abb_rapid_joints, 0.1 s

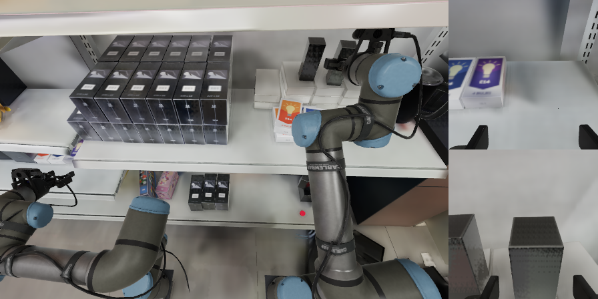R joints -79 -86 -56 -66 73 9, 581 -409 813, 90 -14 -42, -15 -99 0, 74. L joints -3 -74 -109 -81 34 84, 376 676 424, 85 0 -53, 0 -100 1, 88. Camera -57 -76 1187, 60 6 -80, 5 -100 -3
T_ROB_R: MoveAbsJ [-79.0,-86.2,-55.6,-65.9,72.9,8.8], vmax, fine, tool0;
T_ROB_R: g_MoveTo 74.1;
T_ROB_L: MoveAbsJ [-2.8,-74.5,-108.8,-81.4,33.7,83.6], vmax, fine, tool0;
T_ROB_L: g_MoveTo 87.6;

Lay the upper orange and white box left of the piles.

T_ROB_R: MoveAbsJ [-72.7,-80.9,-58.4,-73.1,67.7,14.0], vmax, fine, tool0;
T_ROB_R: g_MoveTo 87.6;
